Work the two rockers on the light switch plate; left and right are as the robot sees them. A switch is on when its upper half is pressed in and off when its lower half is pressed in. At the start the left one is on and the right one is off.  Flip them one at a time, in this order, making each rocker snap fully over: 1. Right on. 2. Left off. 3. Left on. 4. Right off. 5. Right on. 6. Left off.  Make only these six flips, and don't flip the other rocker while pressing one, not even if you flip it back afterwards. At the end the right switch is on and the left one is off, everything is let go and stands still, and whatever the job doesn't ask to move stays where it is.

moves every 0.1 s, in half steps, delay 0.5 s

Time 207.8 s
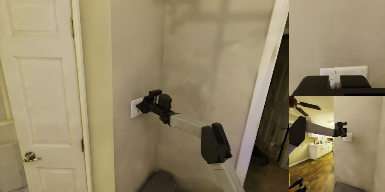C514 R490568459421481558560499580000

R537494511
R515506511
R502514513
R495516513
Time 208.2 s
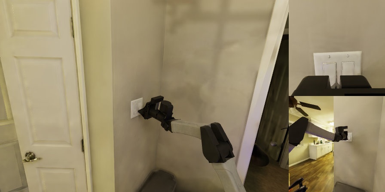C514 R496578462423482561562499578000

R492514513
R491510511
R493504507
R492502506
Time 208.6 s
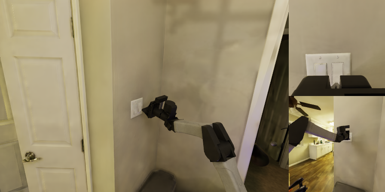C514 R499576464423479560562498578000

R491502504
R489506505
R487508506
R489508505
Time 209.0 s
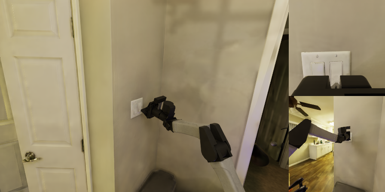C514 R497578467423479560562498578000

R494506502
R493506500
R493506500
R493506500
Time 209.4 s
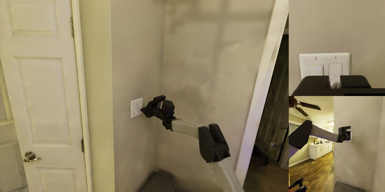C514 R497577468423479560562498579000

R494506502
R493506500
R493506500
R493508500
R493506500
R493506500
R493506500
R494508502
R504504492
R519504485
R532488476
R541470464
R535426466
R529392472505500504500
R513394484509500506500
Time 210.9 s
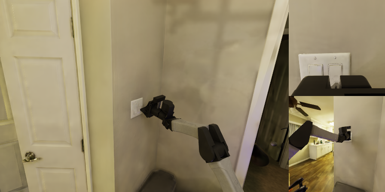C514 R497578468422479559561497579000

R501406494512498506500
R496426498509498506500
R490464502
R485508510
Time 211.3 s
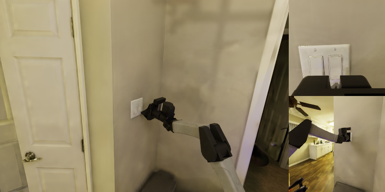C514 R498580466422486561561501579000

R484532516493500497500
R484530511493500497500
R486514507
R488498504
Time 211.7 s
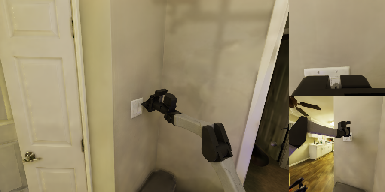C514 R498564466423478559561497579000

R486498505
R485500506
R483502507
R499500496
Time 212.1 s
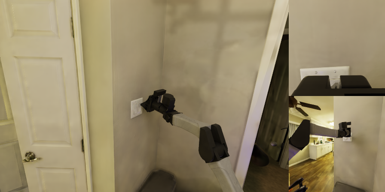C514 R497568468422481560561499579000

R517498483503504505500
R518516459502504503500
R516532435
R512510433
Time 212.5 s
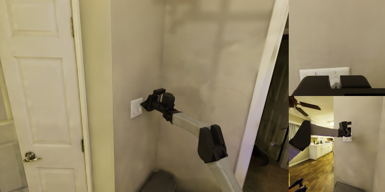C514 R497568468421483559560499580000

R495496433
R483494434507502503500
R479496452
R476496473
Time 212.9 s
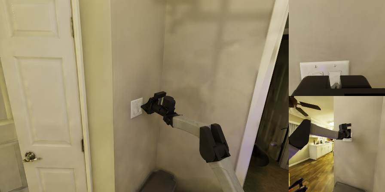C514 R498576466422482560561500579000

R487484492
R495484503
R497484509
R491492508
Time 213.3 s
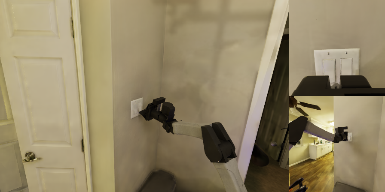C514 R493580457421482559560499580000

R488506508
R487512509
R488510508
R488508508
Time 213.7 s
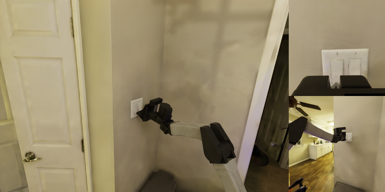C514 R491577457422480559561498580000

R487506506
R484506509
R501504497
R520504486
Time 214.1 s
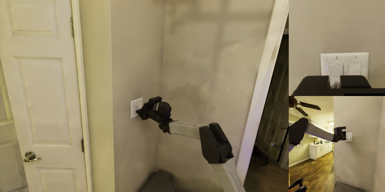C514 R490577458422480559561498579000

R541492472
R558480460
R552454459
R569414452508500504540
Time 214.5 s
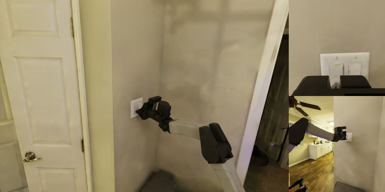C514 R490577458421482559560499580000

R583406447508500504540
R581420449505500504540
R567436453504500502540
R541466464501498502527
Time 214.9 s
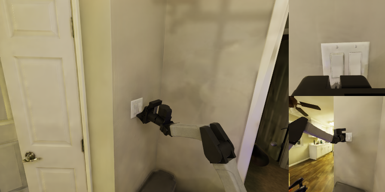C514 R492582455421484560560500580000

R523488474497496499515
R516500481
R517500483
R517496483
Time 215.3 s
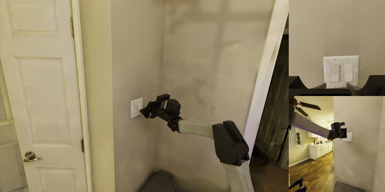C514 R502568450423480561562498578059

R517496483
R517490486
R512484489
R507486493
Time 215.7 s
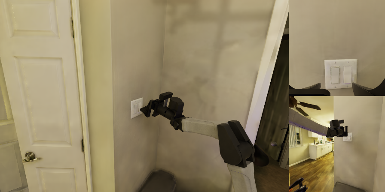C514 R503567449423480560562497579075

R502496496
R500506500
R498510501
R499506503
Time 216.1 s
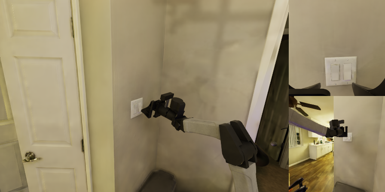C514 R505567447422481560561498579075

hold
hold
hold
hold
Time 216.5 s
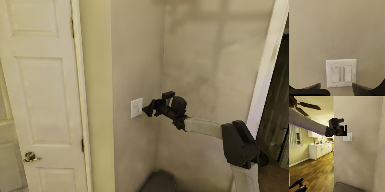C514 R506567446422480559561498579075

hold
hold
hold
hold
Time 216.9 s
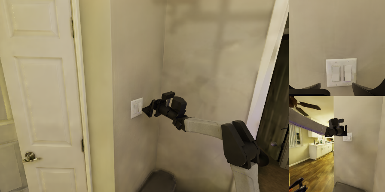C514 R506567446422480559561499579075

hold
hold
hold
hold
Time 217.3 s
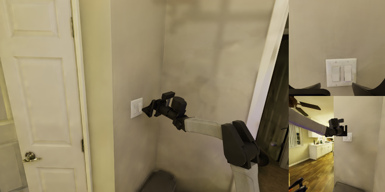C514 R506567446422480559561499579075

hold
hold
hold
hold
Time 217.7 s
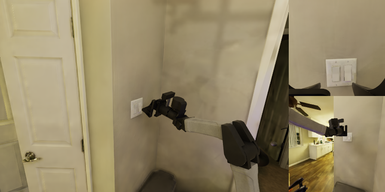C514 R506567446422480559561499579075

done
